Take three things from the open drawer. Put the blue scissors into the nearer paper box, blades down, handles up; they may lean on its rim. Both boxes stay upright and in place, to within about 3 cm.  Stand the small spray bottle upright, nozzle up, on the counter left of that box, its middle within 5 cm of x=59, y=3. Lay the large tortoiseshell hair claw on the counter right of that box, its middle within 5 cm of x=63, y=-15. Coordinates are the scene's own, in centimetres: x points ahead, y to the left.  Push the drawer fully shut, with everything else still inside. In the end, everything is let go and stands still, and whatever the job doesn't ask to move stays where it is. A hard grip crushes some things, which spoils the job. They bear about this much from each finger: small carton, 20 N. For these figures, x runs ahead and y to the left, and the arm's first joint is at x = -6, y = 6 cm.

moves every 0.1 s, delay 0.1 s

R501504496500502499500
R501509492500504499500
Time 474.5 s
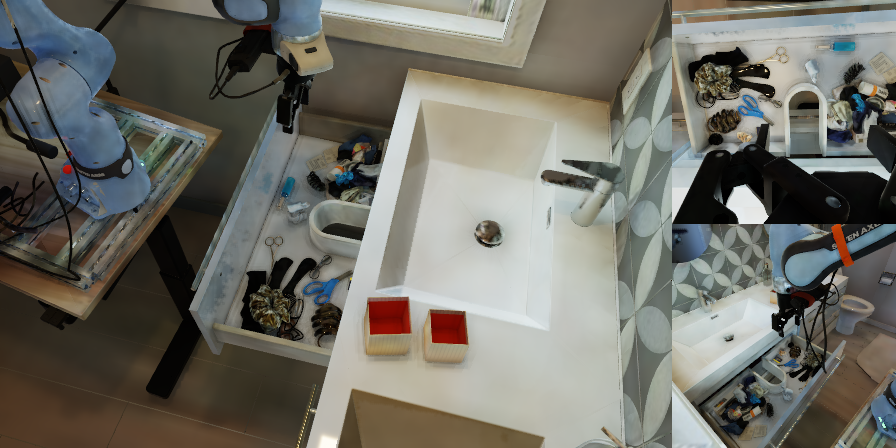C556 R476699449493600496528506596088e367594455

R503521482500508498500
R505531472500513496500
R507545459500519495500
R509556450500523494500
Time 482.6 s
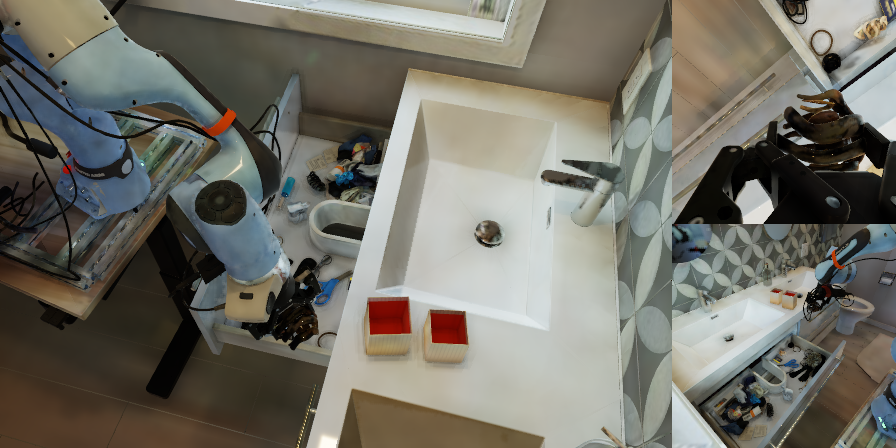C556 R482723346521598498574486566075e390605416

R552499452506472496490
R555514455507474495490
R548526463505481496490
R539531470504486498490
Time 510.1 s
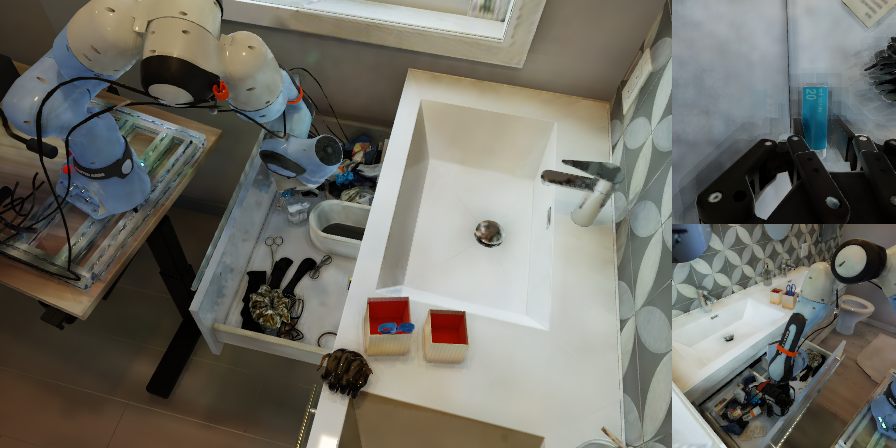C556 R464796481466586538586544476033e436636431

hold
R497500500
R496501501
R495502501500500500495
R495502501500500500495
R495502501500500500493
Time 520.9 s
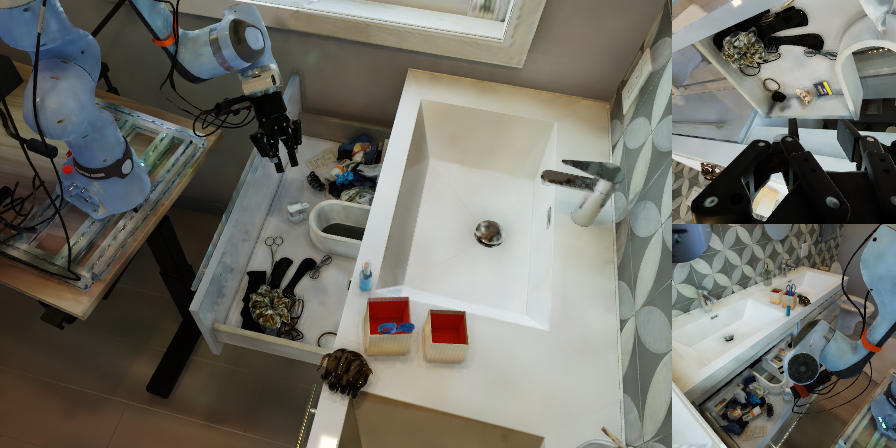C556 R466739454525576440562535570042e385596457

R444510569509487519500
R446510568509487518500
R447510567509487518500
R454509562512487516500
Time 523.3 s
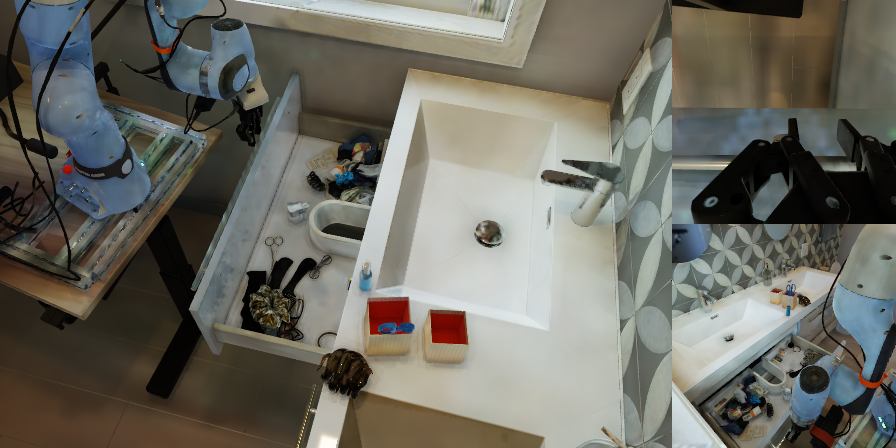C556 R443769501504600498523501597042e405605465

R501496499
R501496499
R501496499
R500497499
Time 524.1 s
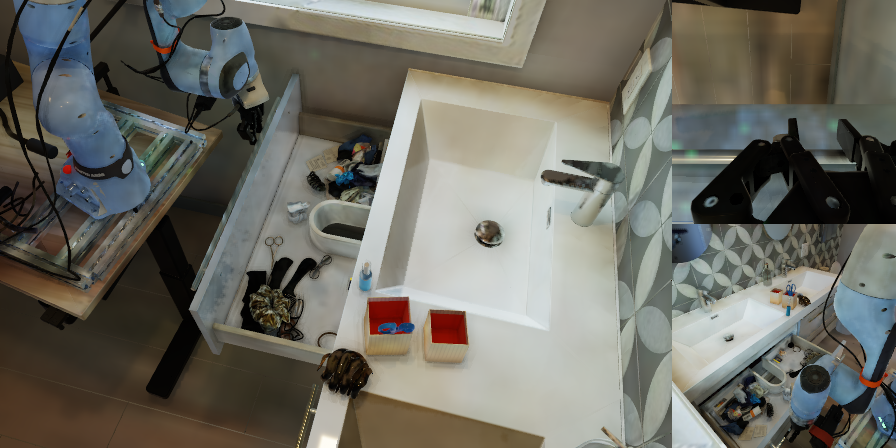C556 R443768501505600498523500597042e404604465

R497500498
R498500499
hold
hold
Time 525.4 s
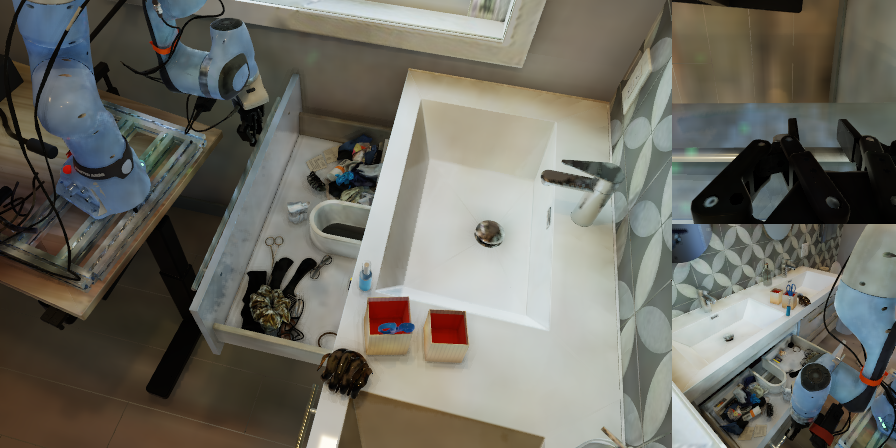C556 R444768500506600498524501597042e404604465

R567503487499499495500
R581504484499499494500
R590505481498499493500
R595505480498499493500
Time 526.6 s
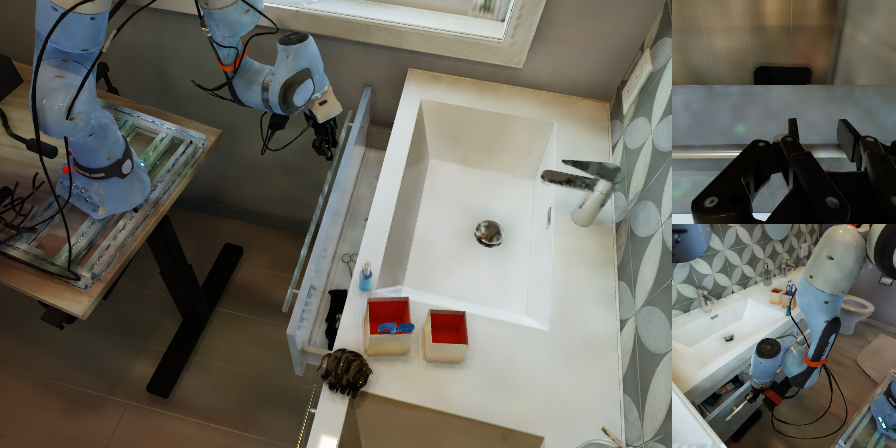C556 R497767487523597495524499597042e421615462

R574513484498499497500
R563513487
R553513489499500499500
R541514492
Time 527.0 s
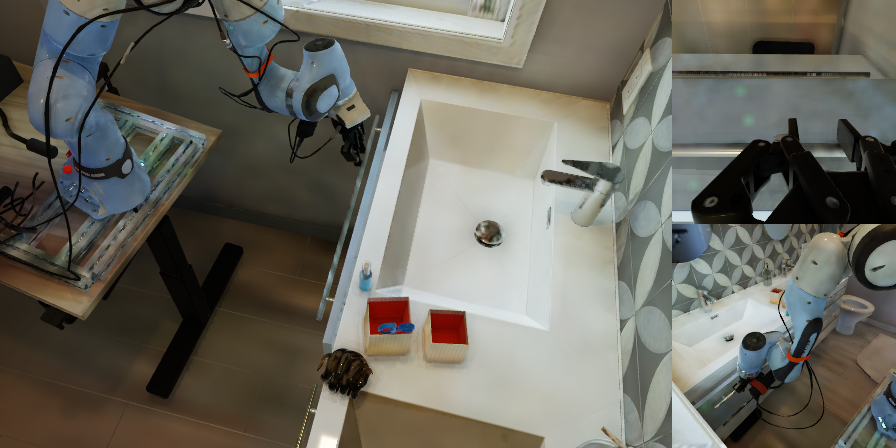C556 R517767483528596493523500597042e427621460

R532514495
R525514497
R500500500500500500500
hold
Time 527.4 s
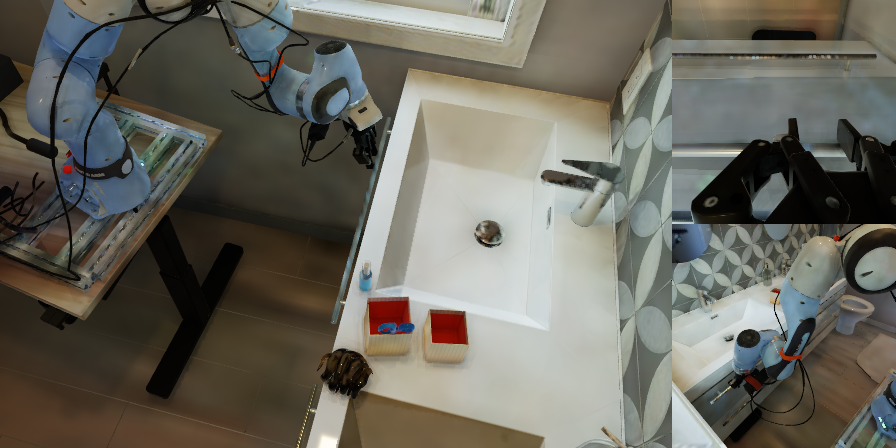C556 R521767482529596493523500597042e429623460

hold
hold
hold
R500502499
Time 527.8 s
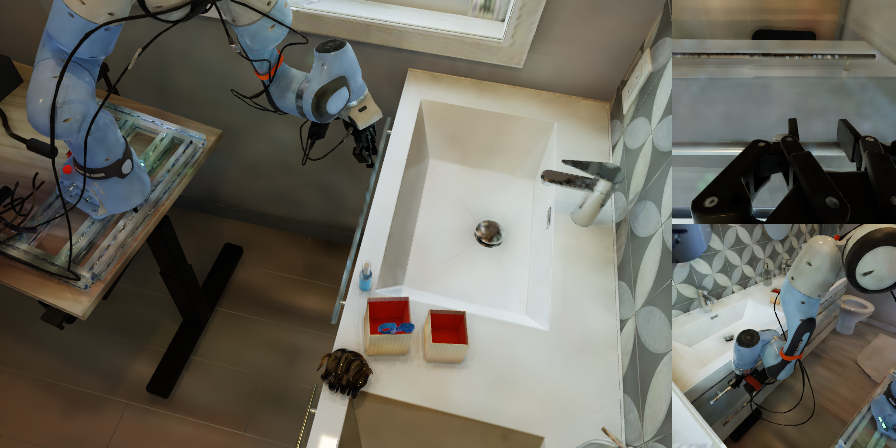C556 R521766482529595493523500597042e429623460

R500502499
R494502501
R487501502
R471498507
R455494511
R445484514
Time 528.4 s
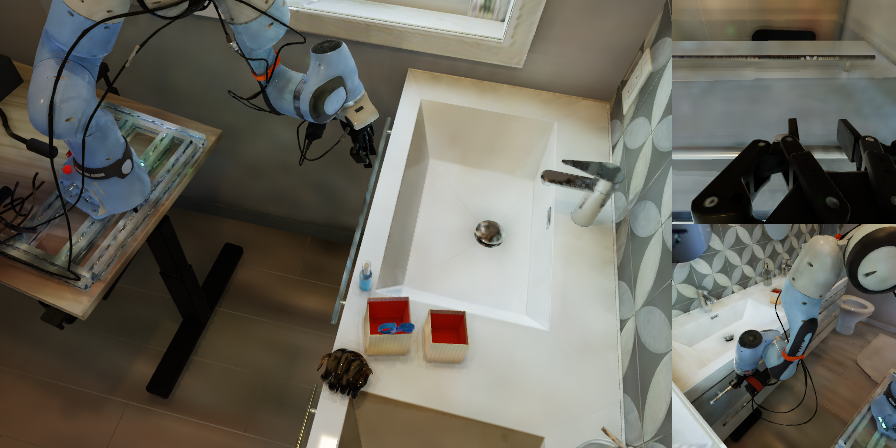C556 R517766483530595493524500597042e426620462

R441474515
R450471511
R460472506
R473481501
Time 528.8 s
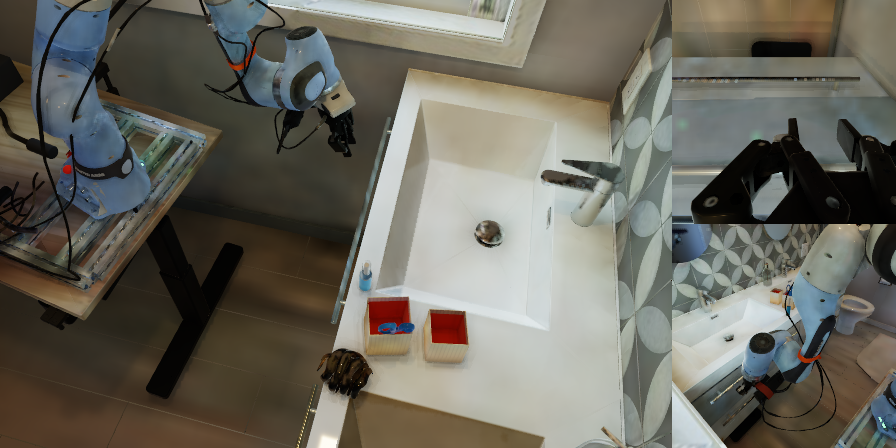C556 R505760487530595494524499597042e419614464

R483491497
R490498496
R493502497
R495503498
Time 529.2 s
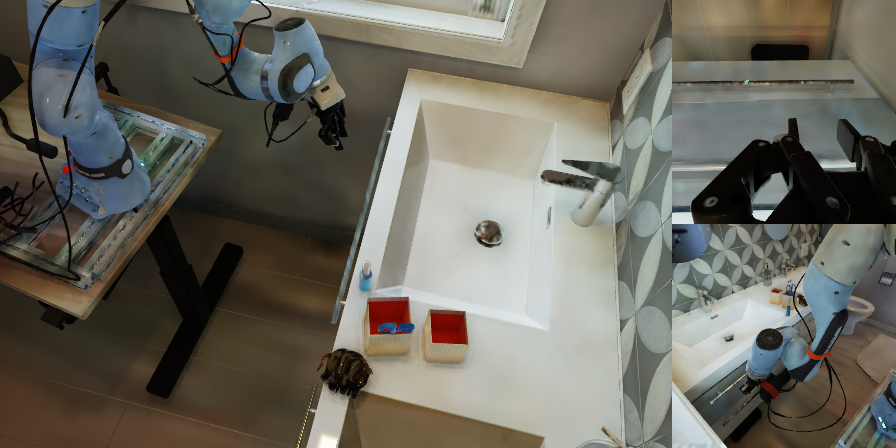C556 R501756487530595495524498597042e414610463

R496503498
R497503499
R498502499
hold
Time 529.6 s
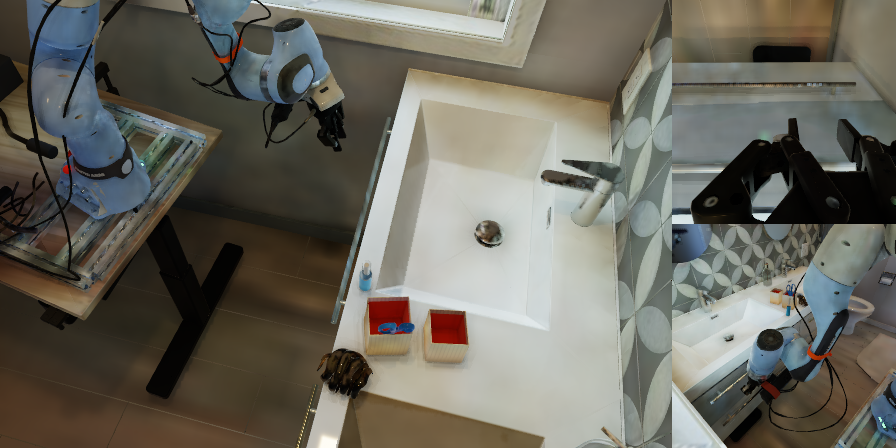C556 R500756487530595494524499597042e414609463

hold
hold
hold
hold
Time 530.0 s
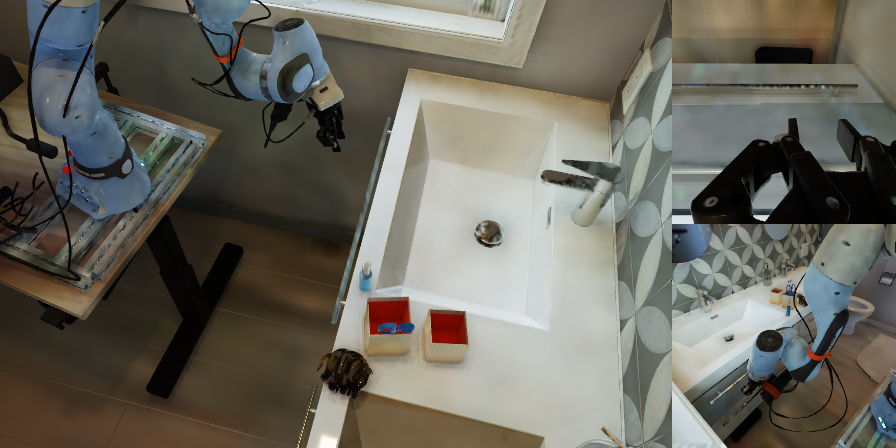C556 R499757487529595493523500597042e414609463

hold
R502499500
R502499500
R502499500
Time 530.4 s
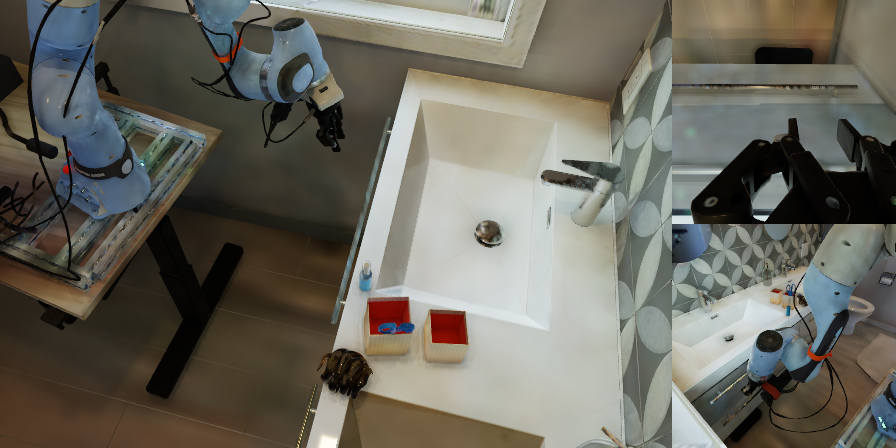C556 R499757487529595493523500597042e414609463

R502499500
hold
hold
hold
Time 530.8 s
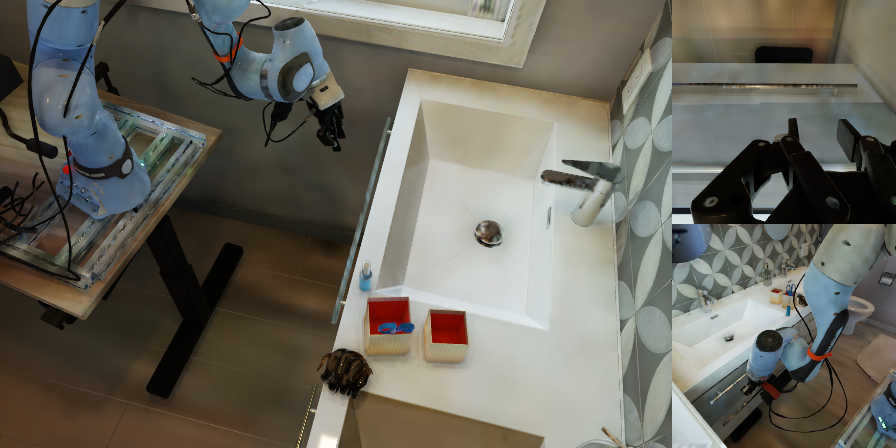C556 R499756487529595493523500597042e414609463

hold
hold
hold
hold
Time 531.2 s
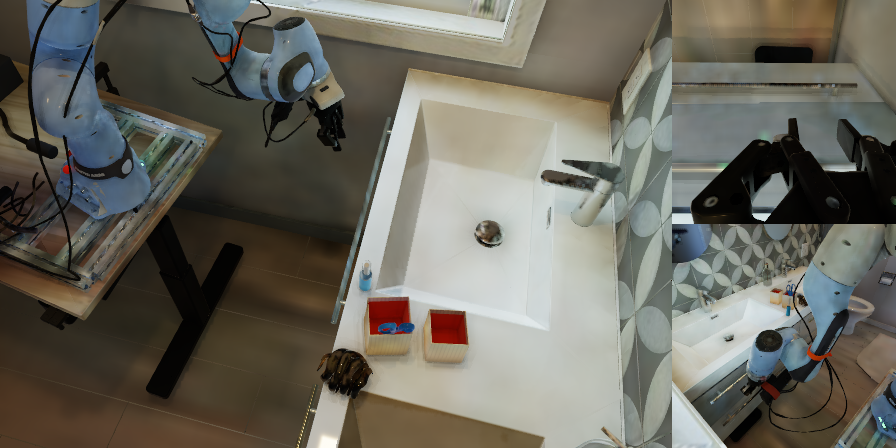C556 R500756487529595493523500597042e414609463

done
